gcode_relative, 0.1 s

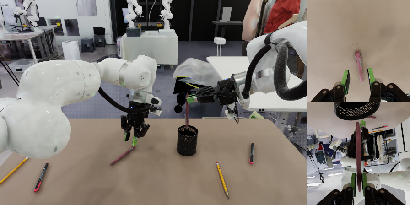R 623 -143 230, 3 95 -31, -99 7 14, 10. L 604 92 50, -29 22 -93, -60 -80 0, 34. Camera -108 -11 593, 89 1 -46, 1 -100 -1

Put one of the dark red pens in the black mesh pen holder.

T1 G91 G1 X-2.0 Y0.0 Z-12.6 A0.0 B0.0 C0.0 S0.3
T2 G91 G1 X0.0 Y0.0 Z0.0 A0.0 B0.0 C0.0 S34.3
